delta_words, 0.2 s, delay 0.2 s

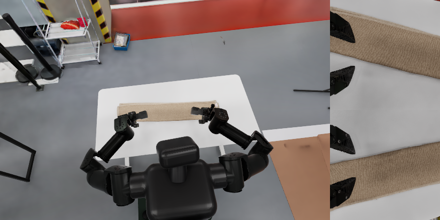R 227 1292 641, -19 91 37, 17 -34 92, 54. L -237 1298 621, 12 90 41, 25 37 -89, 54. Camera 1348, -2 88 47, 100 2 0

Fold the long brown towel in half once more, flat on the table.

R right 4 down 9 away 6 tipnear 4 ccw 5 tipright 8 close 5 L right 6 down 6 away 7 tipnear 5 cw 5 tipleft 6 close 5
